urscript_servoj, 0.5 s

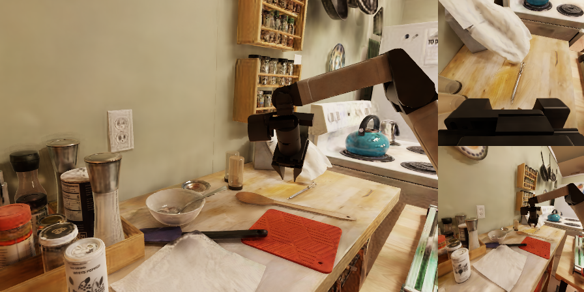R joints 26 125 106 -79 43 104, 395 96 78, 19 -66 -73, -96 -27 -1, 31. Camera 59 759 336, 66 -71 -23, -73 -68 3
servoj([0.4454, 2.1833, 1.8424, -1.3846, 0.7432, 1.8112])
rq_move(148)

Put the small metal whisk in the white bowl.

servoj([0.4251, 2.2433, 1.8694, -1.4997, 0.7976, 2.0024])
